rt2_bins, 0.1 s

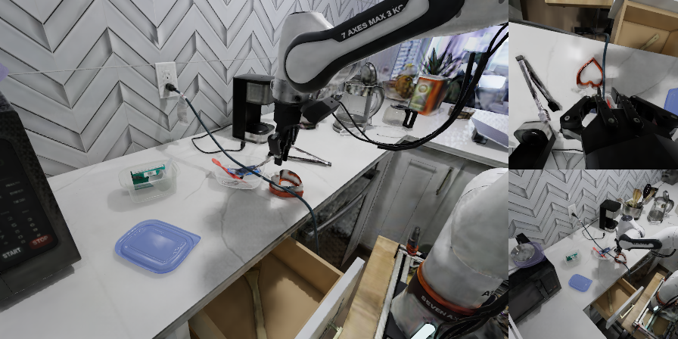R 440 -32 119, 2 0 -100, -4 100 0, 30. Camera 155 508 446, 49 -70 -52, -80 -60 5

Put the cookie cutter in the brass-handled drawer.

0 128 128 128 128 128 128 168
